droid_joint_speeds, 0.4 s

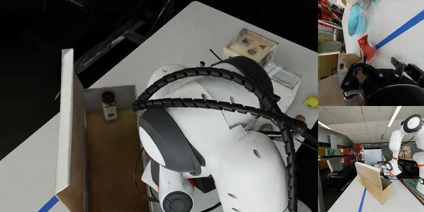R joints 6 20 -27 -152 -149 144 76, 382 -239 49, 45 -59 -67, -62 33 -71, 88. Camera 3 344 1132, 39 -53 -76, -80 -59 0

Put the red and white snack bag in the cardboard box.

[0.03, -0.10, -0.02, -0.11, -0.02, -0.11, -0.03, 0.00]
